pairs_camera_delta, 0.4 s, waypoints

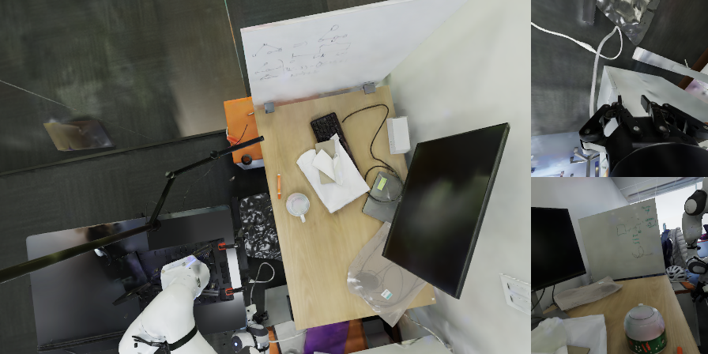R -16 854 1344, 35 16 92, 84 -48 -24, 48. Camera 1142, -1 -4 -100

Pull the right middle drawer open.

position x=+2 y=+12 z=+6 rotation rx=-2.5 ry=-2.2 rz=+0.7 grip=-1
